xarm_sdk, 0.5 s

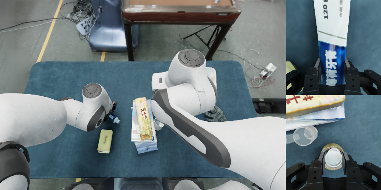R 420 -165 224, 4 4 -100, 100 -9 4, 27. L 403 135 45, -1 0 -100, 81 -59 -1, 33. Camera 164 -47 875, 40 -1 -92, -3 -100 0
right.set_servo_cartesian([419.6, -164.7, 224.3, 177.9, -2.7, 85.0])
right.set_gripper_position(268)
left.set_servo_cartesian([402.9, 134.7, 45.1, -179.4, 0.1, 54.2])
left.set_gripper_position(331)

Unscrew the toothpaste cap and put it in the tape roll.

right.set_servo_cartesian([421.8, -207.6, 191.3, 179.5, -1.2, 83.3])
right.set_gripper_position(0)
left.set_servo_cartesian([402.0, 133.5, 28.9, -179.5, 0.2, 54.2])
left.set_gripper_position(600)
